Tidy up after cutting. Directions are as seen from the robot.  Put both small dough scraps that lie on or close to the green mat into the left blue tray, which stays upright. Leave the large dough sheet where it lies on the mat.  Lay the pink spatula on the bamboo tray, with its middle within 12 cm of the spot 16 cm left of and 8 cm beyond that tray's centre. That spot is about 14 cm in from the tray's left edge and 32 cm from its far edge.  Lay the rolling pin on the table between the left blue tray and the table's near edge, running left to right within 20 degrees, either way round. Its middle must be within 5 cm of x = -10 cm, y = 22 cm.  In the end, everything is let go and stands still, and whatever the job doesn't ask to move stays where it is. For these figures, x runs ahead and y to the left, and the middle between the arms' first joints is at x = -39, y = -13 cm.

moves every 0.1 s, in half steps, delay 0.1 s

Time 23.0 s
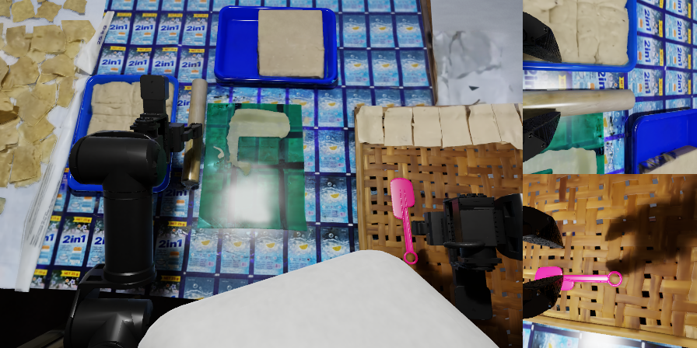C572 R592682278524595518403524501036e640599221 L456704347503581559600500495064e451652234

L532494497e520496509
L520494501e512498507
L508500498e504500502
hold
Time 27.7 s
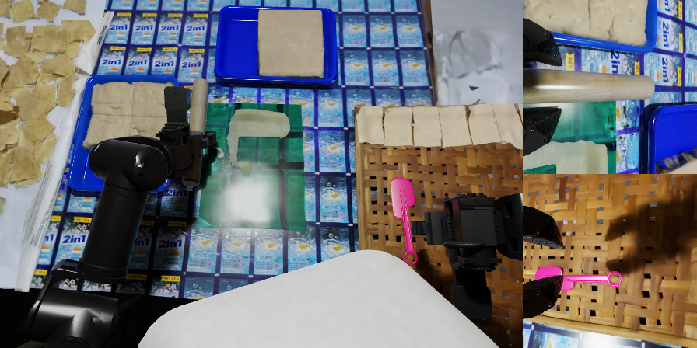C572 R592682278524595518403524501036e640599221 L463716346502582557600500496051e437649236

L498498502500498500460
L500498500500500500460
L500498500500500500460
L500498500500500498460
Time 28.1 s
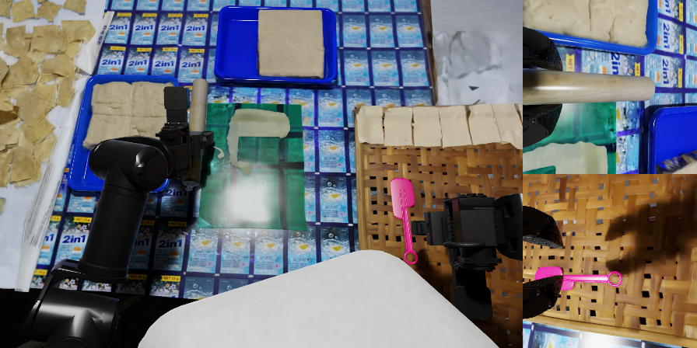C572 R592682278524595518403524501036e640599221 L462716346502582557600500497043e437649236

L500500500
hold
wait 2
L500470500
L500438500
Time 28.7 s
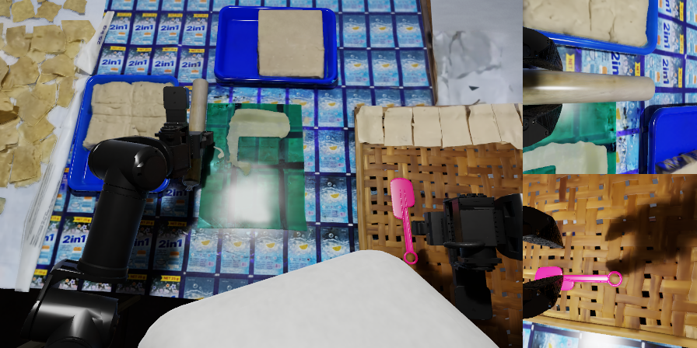C572 R592682278524595518403524501036e640599221 L462716346502582557600499497043e437649236

L489424487504516500490
L481428471504532500490
L458442448502536504490
L459448440502536502490e377452468
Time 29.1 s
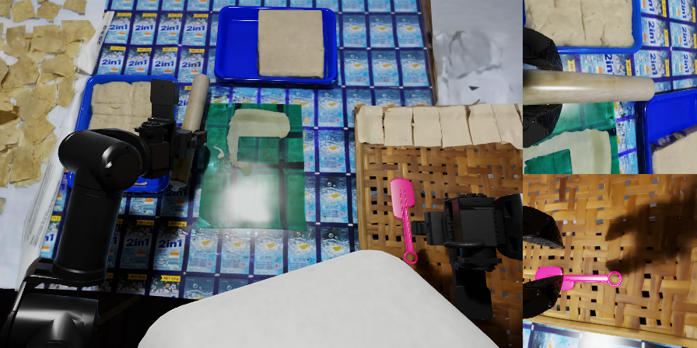C572 R592682278524595518403524501036e640599221 L460703341511582556598499482043e427646234

L459450436502538502490e371436466
L449454436500538506490
L455452436500538504490
L459450438502538502490
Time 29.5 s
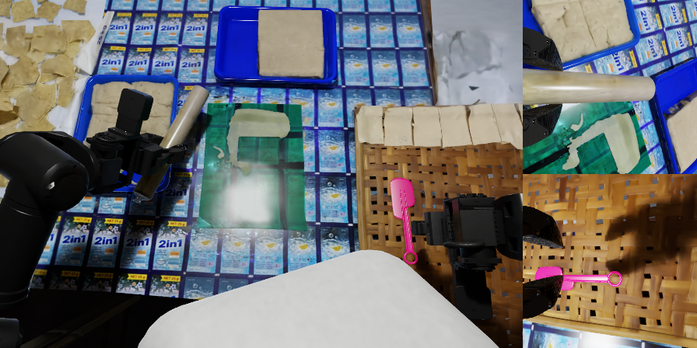C572 R592682278524595518403524501036e640599221 L454694329524582551591498459043e406637228

L455452436502538504490
L453454434502538504490
L455456434500538504490
L453454434500538506490
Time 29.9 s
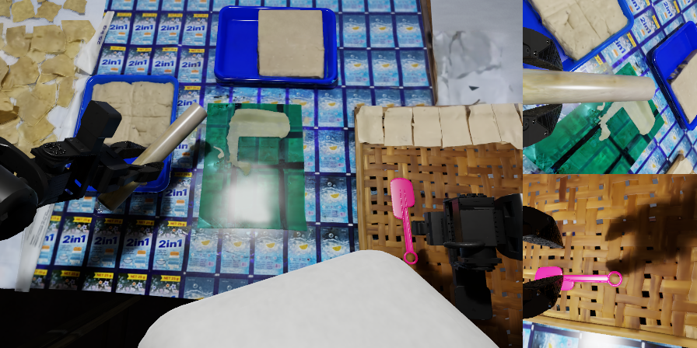C572 R592682278524595518403524501036e640599221 L446682314540581542574498433043e387612218

L453452436502536504490
L453458438500536504490
L462480456498522506490
L471502481498506508490
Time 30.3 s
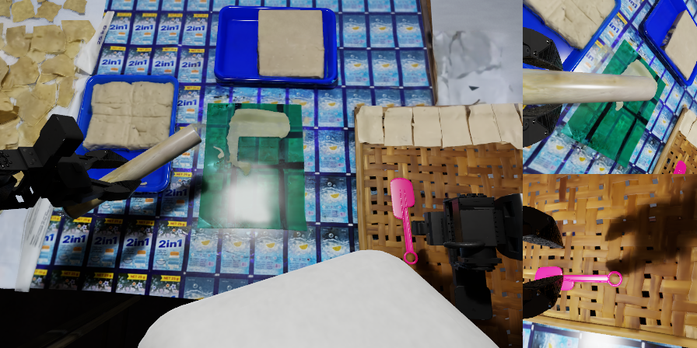C572 R592682278524595518403524501036e640599221 L441672304550580533555499417043e378581214

L490508494
hold
hold
L496502506e500506500
L487508515504502498490e498520496
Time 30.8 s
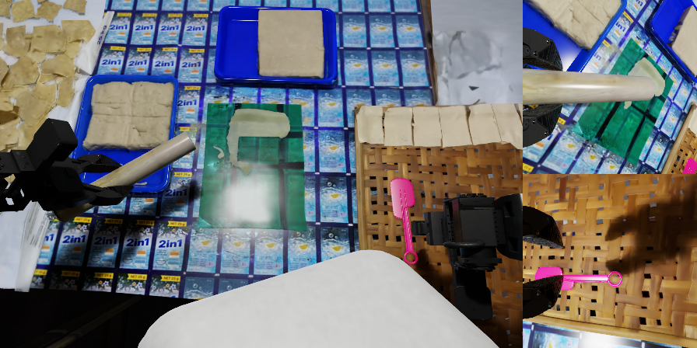C572 R592682278524595518403524501036e640599221 L438673301548582530553500415043e379574215

L475520525510506494490e496536492
L465536524512510493490e497552488
L458556510510514496490e497566488
L456576490508520498490e501574486
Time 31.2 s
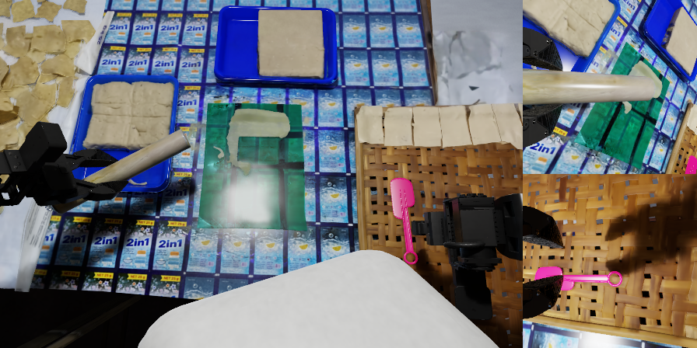C572 R592682278524595518403524501036e640599221 L433678305553579532547505412043e379581213

L464594464504526500490e505578488
L469610439498530502490e509580488
L476616413492534504490e513578489
L482614401488534505490e514570493
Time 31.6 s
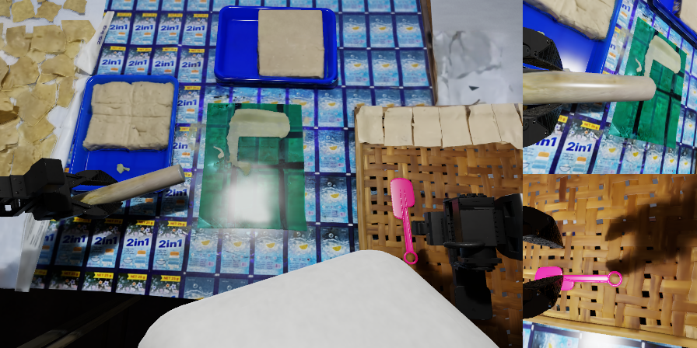C572 R592682278524595518403524501036e640599221 L426696296557579522526508404043e380596211

L490602401488532505490e516558495
L498578418490526504490e514544497
L498546450492514502490e508528498
L499518482496504500490e504512500
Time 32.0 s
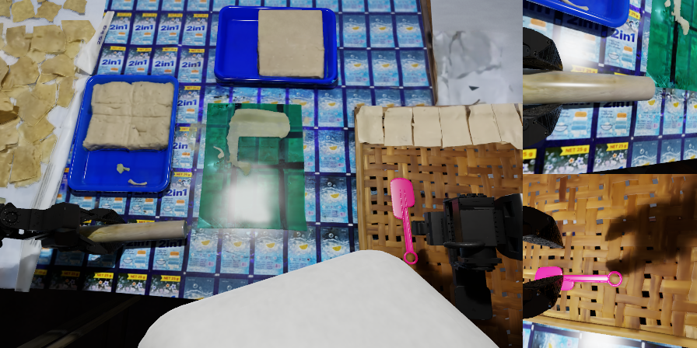C572 R592682278524595518403524501036e640599221 L424715278557582503505500400043e382607210

hold
hold
hold
hold
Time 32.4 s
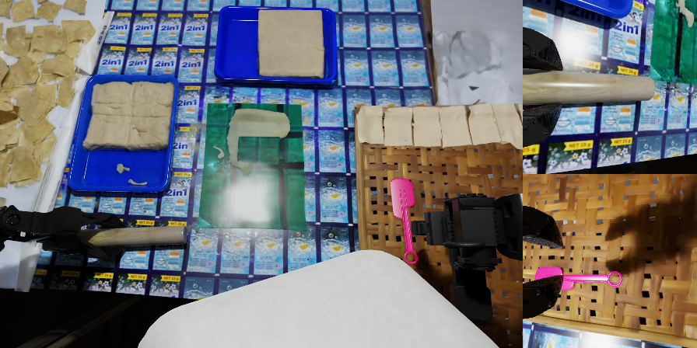C572 R592682278524595518403524501036e640599221 L423716277557582502504500400043e383608210

L502500500500500500515
L502500500500500500515
L502500500500500500513
L500500498500500500506
hold
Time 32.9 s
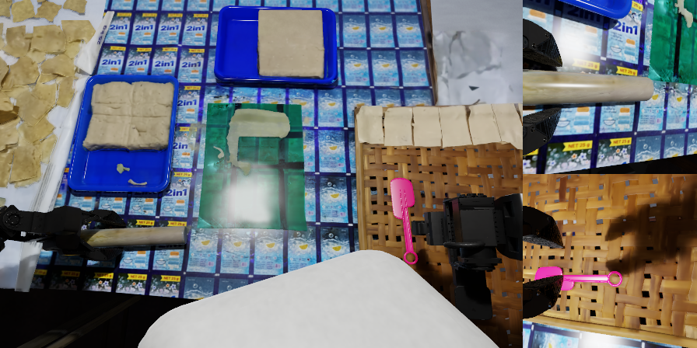C572 R592682278524595518403524501036e640599221 L424716277557582502504500400055e382607210

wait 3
L498466498
L498430500
L507408514501506512500
L521402525501510524500
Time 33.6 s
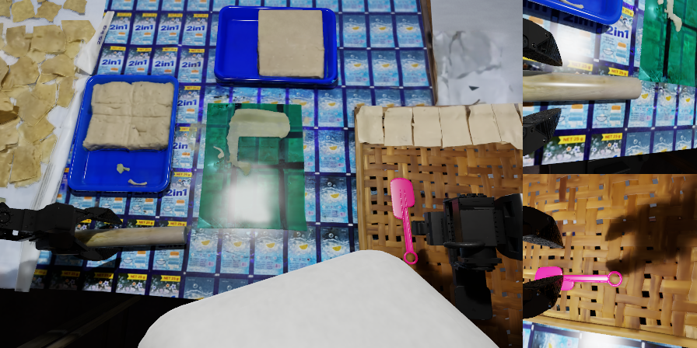C572 R592682278524595518403524501036e640599221 L424707277556583502504499400055e380600210

L550408546503512524500
L565422563503512522500
L579428574505512518500
L584424582507510516500
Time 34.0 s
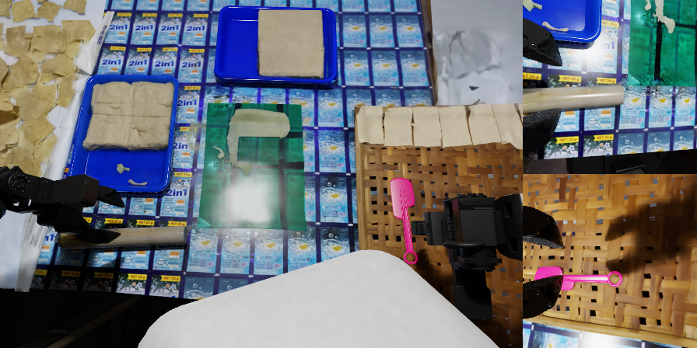C572 R592682278524595518403524501036e640599221 L429694283541591497498498400055e379594212

L558450555508506508500
L533478523506504498500
hold
hold
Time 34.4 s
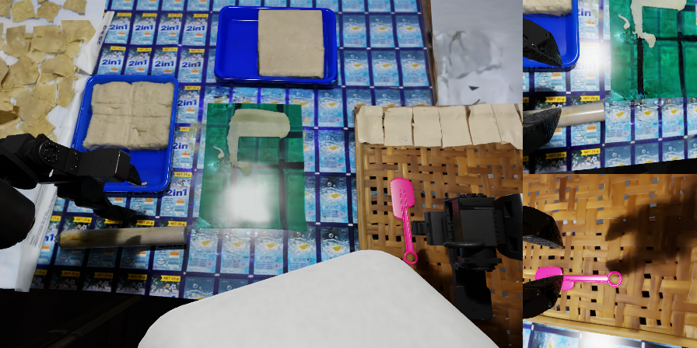C572 R592682278524595518403524501036e640599221 L440684293534594499493501400055e383607218

hold
L500506508500498500500e504510504
L505522526500494498500e515530515
L514544549500490496500e531556531
L527566567498490496500e548576550
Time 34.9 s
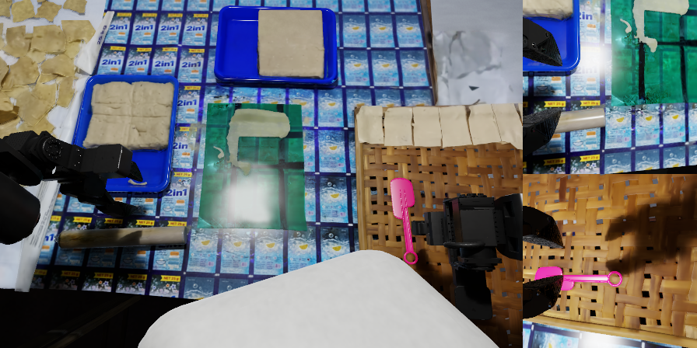C572 R592682278524595518403524501036e640599221 L440686296534594500495502400056e384609219

L548582580496492496500e567584569
L576588585496496500500e586582586
L598584584496502504500e604570597
L615572579496508508500e616554601
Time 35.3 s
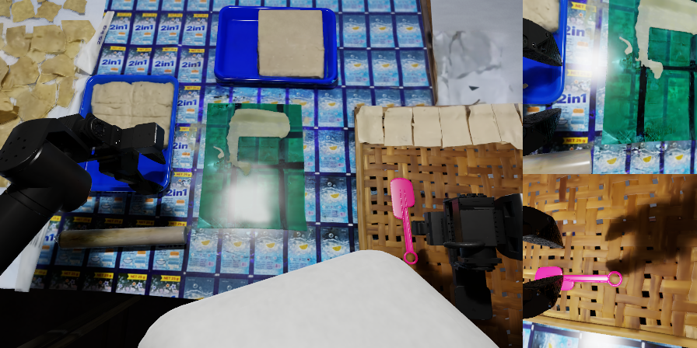C572 R592682278524595518403524501036e640599221 L450703313534594500500500400056e400626234

L617556573497512514500e620532599
L611536565501516518500e616514589
L594520554503516518500e603500575
L572508541503512516500e582492556
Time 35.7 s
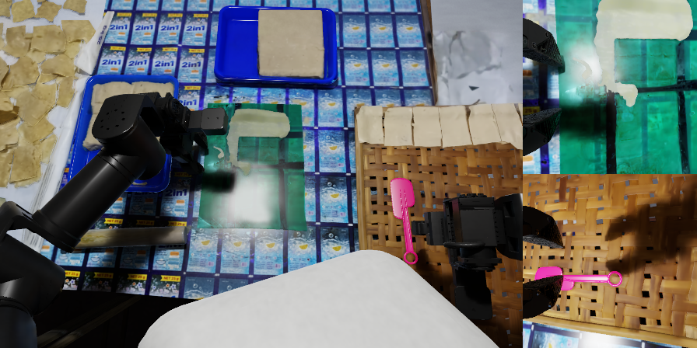C572 R592682278524595518403524501036e640599221 L469713326525597497493499400056e420632251

L543500526502508510500e553492532
L518498511e523496513
hold
hold
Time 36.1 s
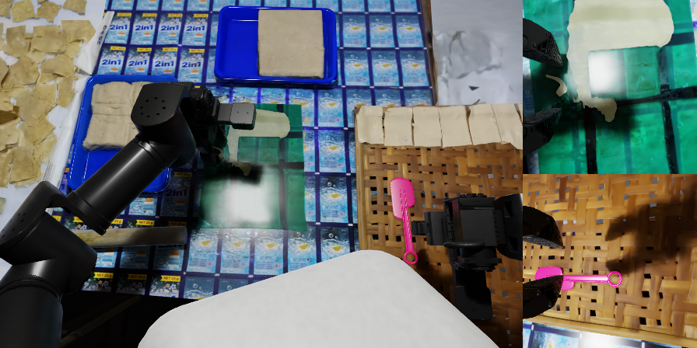C572 R592682278524595518403524501036e640599221 L479714332518598498487500401056e431631258

hold
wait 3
L500504500500500502489
L498508500500500502489
L498510498500500500491
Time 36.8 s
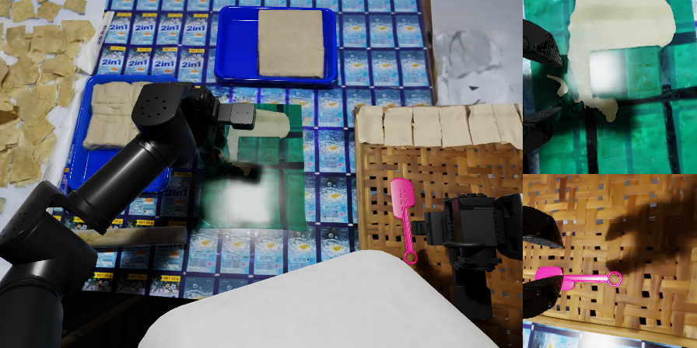C572 R592682278524595518403524501036e640599221 L479714332517599497487500401051e431631259

L498510500
L498510498
L500512498
L502512498
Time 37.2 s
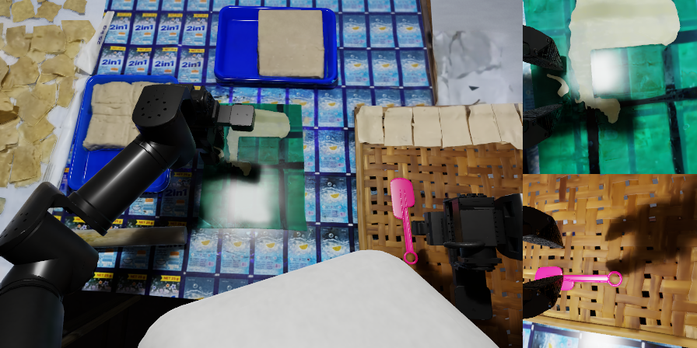C572 R592682278524595518403524501036e640599221 L478716332517599498487500401045e432632258

L502508498
L502508498
L502510498
L502512498
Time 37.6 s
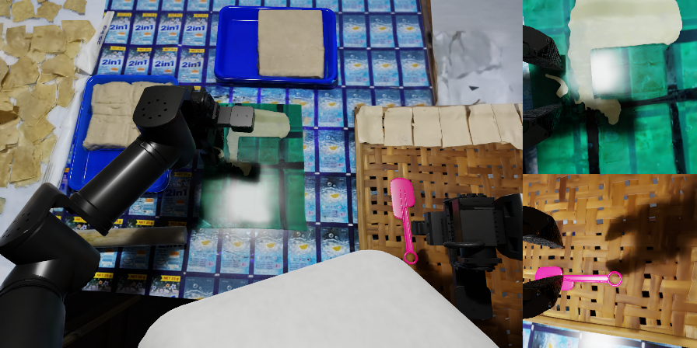C572 R592682278524595518403524501036e640599221 L478718332517599498487500401045e432632258

L502510498
L504510496
L500500500
hold
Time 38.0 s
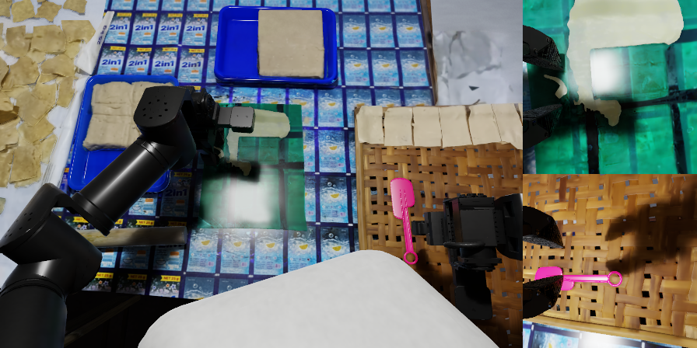C572 R592682278524595518403524501036e640599221 L478718333517599498487500401045e433632259

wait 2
L500502500500500500460
L500502500500500500460
L498500498500500500464
L498500498500500500474
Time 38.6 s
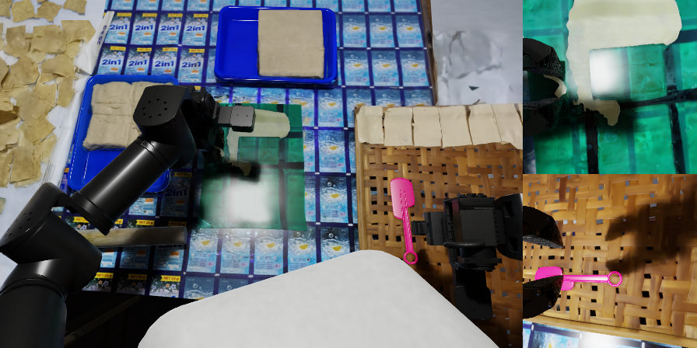C572 R592682278524595518403524501036e640599221 L478718333517598498486500401027e433632259

L498502498500500500474
L498502498500500500474
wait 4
L500486500
L500472500
L470448497
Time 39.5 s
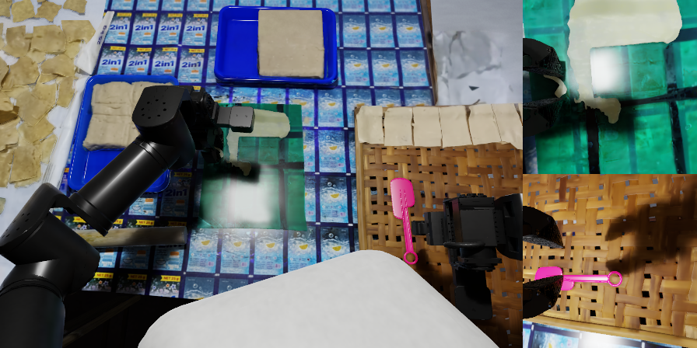C572 R592682278524595518403524501036e640599221 L478717332517598497486500401027e432632258

L438430491
L412428490
L413434486
L411434484
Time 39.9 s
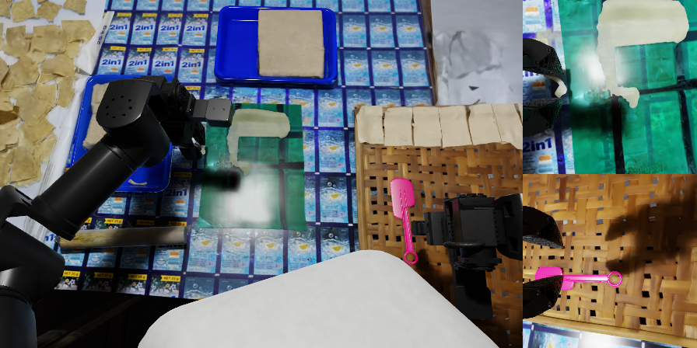C572 R592682278524595518403524501036e640599221 L466705329517598497486499401027e419628254

L409434484
L444458494
L480484501
L506498500
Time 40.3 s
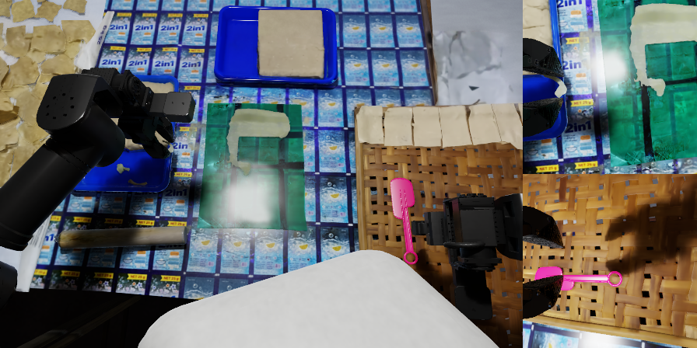C572 R592682278524595518403524501036e640599221 L451695327517599498487500401027e408624249

L504498500
L504498500
L504498500
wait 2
L486512501e498502496
L446548498500500502490e489504483
L396588489e479506471
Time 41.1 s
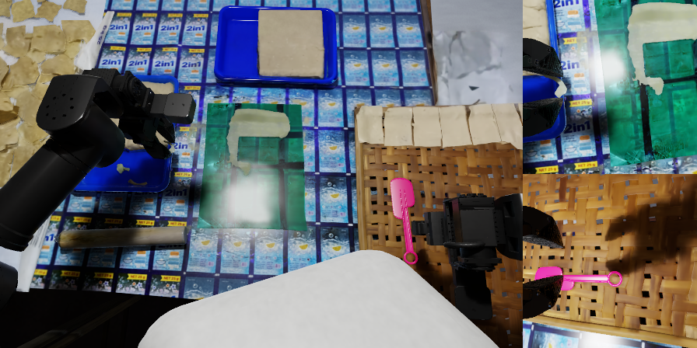C572 R592682278524595518403524501036e640599221 L451697327517598498485501401027e407624248

L365606474e472504463
L371594464e474502463
L409562470498496500490e481502475
L457526486e491500488
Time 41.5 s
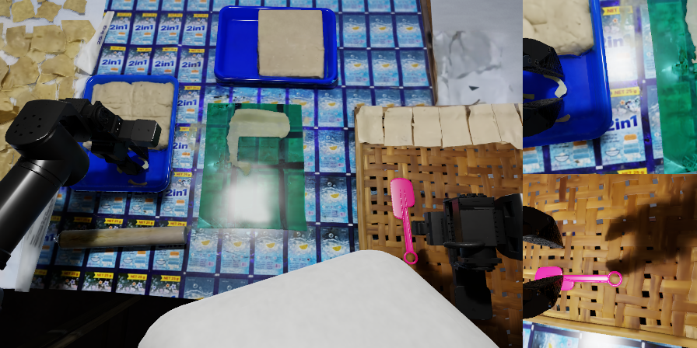C572 R592682278524595518403524501036e640599221 L430715322517599497485500401027e403625243

L486506497
L496500502
L496500502
L496500502
L496500502
L496500502
L496500500
hold
